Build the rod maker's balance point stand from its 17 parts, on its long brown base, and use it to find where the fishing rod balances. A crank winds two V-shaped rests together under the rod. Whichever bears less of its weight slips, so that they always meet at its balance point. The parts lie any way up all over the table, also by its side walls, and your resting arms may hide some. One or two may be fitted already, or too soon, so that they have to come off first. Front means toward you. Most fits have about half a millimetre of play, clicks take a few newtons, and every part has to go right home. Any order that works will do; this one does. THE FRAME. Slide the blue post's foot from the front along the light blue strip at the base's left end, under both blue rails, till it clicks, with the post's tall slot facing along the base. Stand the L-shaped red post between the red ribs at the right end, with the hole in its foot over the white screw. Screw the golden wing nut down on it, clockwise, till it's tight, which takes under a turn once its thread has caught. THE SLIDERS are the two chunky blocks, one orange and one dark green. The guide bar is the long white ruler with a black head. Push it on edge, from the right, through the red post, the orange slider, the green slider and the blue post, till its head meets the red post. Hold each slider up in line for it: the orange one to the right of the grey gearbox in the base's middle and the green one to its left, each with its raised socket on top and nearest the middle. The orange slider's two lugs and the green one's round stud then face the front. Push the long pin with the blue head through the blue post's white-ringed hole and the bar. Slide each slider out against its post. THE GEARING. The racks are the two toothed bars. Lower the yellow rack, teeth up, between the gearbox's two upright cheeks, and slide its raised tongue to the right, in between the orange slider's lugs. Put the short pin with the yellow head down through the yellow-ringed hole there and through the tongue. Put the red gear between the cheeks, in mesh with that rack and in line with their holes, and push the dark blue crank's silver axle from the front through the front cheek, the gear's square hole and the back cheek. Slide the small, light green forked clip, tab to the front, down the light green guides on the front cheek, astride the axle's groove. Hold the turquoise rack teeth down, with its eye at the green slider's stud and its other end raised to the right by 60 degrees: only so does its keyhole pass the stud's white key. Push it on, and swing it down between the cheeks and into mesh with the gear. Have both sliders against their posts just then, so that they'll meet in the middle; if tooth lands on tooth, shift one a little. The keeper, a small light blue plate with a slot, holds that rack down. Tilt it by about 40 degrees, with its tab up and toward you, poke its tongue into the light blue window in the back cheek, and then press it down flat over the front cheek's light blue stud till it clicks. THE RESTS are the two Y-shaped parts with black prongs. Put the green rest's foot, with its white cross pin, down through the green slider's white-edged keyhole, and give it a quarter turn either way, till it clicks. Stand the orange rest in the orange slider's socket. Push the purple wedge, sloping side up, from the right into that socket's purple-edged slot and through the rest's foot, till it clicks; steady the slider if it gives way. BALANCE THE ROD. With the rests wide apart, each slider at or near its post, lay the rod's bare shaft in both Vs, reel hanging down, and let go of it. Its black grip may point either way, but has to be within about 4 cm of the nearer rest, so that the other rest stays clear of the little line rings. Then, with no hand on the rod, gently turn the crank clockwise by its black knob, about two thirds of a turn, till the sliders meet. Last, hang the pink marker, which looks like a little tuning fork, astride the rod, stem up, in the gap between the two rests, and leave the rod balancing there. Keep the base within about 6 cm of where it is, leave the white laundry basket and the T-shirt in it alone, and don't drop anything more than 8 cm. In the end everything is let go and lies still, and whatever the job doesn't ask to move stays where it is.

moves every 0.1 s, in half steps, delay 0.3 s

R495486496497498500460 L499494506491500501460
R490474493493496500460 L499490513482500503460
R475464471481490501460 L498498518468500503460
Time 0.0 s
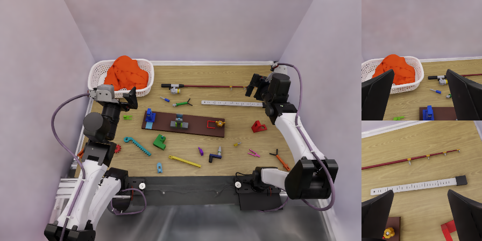C561 R589681393508542590598512486086 L449645367513478597599495485085

R460448455472486503462 L498504521458498503463
R450456433464480501466 L495522513452498502467
R445478412454478501482 L496542508447500501483
R459502421460482499500 L494540499458500500500
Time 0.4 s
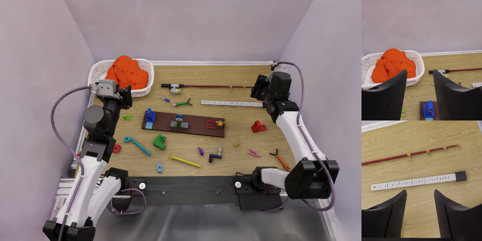C561 R588678391507548587598511487028 L448646370513491599599496487027

R467508413458484500500 L495538493460500499500
R469506409460484499500 L499534488460500499500
R471492415466484500500 L499522488466500497500
R471488410467484499500 L496518483466500497500
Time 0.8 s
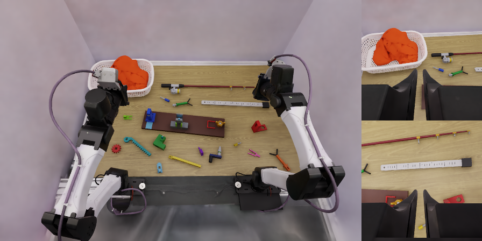C561 R582675381498563578599510494009 L448654373511516598599495490010

R473492404466484500500 L495526479463498497500
R478492415470486499500 L496520481468500496500
R484496426476488500500 L497524475462500495500
R488500435480490500500 L494530467457498494500
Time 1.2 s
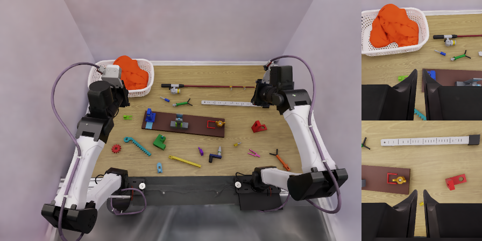C561 R578675369494575565600510499009 L447660372509536593600495492010

R491498453487492499500 L493530459450496496500
R492492469494494499500 L495534452448496496500
R494488485 L497524458459498495500
R494486492 L498520455464496494500
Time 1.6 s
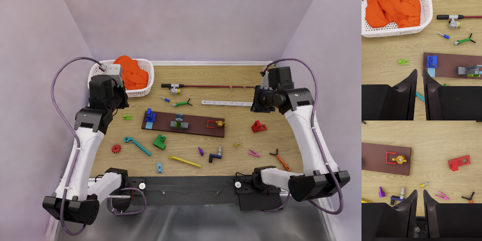C561 R576676360491583555600510501009 L445666369508555583600494495010

R495484493 L497514458468496493500
R494484495 L499508461471496494500
R495484496 L500504468477496495500
R496486498 L500504473481496494500
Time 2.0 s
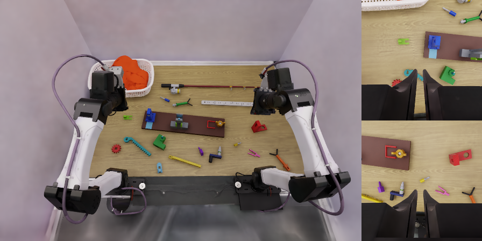C561 R576677359491584554600509502009 L445671363506571570600493498010

R500492500 L500502476485498493500
L500500480488498494500
L500498483489498495500
L502498486491498494500
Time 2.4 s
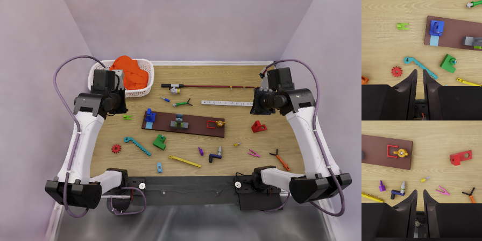C561 R575674358490583555599510503009 L444674359505579561600493501010

L503492490494498495500
L503488493498498494500
L503484498501498494500
L504482499503498493500
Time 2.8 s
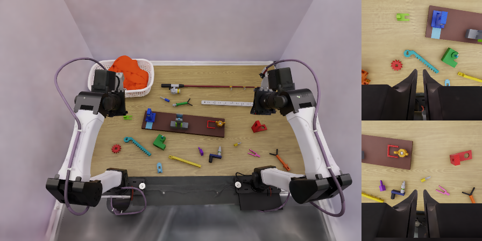C561 R575674358490583555599510503009 L444676357505583555600493502010

L504482499503498493500
L503482500504498495500
L503484500
L503492500
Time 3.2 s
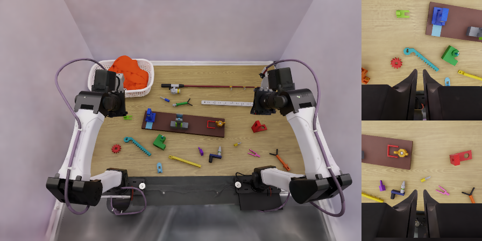C561 R575674358490583555599510503009 L444676357505584554600493502010

hold
hold
hold
hold
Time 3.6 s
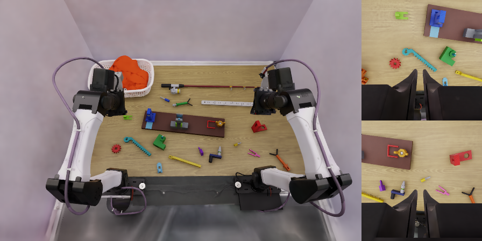C561 R575674358490583555599510504009 L444674357506583556600491503010

hold
R497496502496506505533 L497498500501510502500
R495490506494514509533 L493496500504518502500
R488500511487526516524 L487510499506534505500
R484514512480536524500 L486524500511548509500
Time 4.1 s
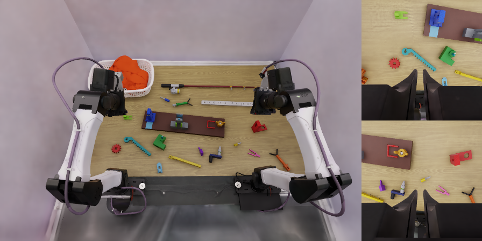C561 R575674358490583555599509504018 L444674357506583555599490503010

R481532508475544527500 L487540499515558511500
R480538510474548529500 L490552503519562513500
R480538510474550529500 L494552509524558513500
R480542510474552529500 L498548514525554511500
